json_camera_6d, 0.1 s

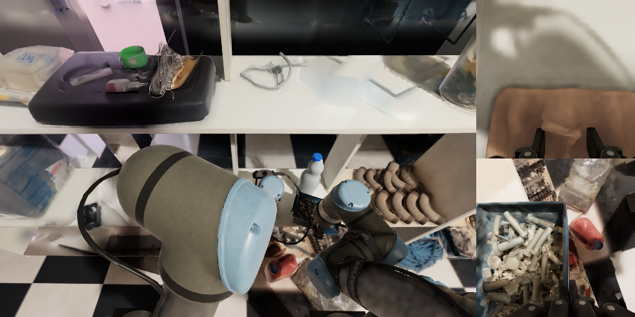R 275 235 764, 5 51 86, -36 81 -46, 4. L 98 179 923, 0 29 96, 100 0 -1, 42. Camera 868, 0 -60 -80
{"right": {"position": [0.275, 0.235, 0.764], "rotation": [0.933, 0.284, -0.222, -0.357, 0.814, -0.458], "gripper": 0.004}, "left": {"position": [0.098, 0.179, 0.923], "rotation": [0.002, -0.957, 0.290, 1.000, 0.001, -0.005], "gripper": 0.042}}

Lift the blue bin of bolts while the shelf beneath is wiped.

{"right": {"position": [0.275, 0.235, 0.764], "rotation": [0.933, 0.284, -0.222, -0.357, 0.814, -0.458], "gripper": 0.000}, "left": {"position": [0.098, 0.182, 0.919], "rotation": [0.003, -0.956, 0.292, 1.000, 0.001, -0.006], "gripper": 0.001}}
